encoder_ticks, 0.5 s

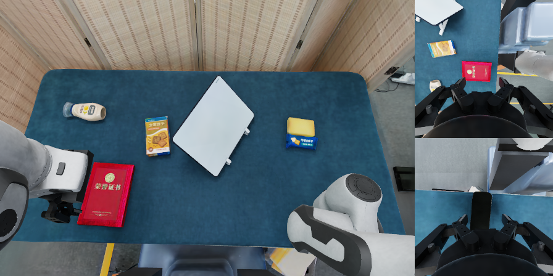R joints -28 -1 4 -167 -13 156 121, 259 -368 42, -20 -1 -98, -5 100 0, 85. L joints -1 -41 1 -154 1 111 45, 319 253 304, -4 0 -100, -100 1 4, 85. Camera 234 -48 863, 37 2 -93, 1 -100 -1
1733,2042,2093,144,1902,3819,3423,85,2040,1584,2058,292,2057,3315,2564,85

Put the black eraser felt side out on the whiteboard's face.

1718,2079,2083,157,1852,3812,3446,85,2040,1584,2058,292,2057,3315,2564,85
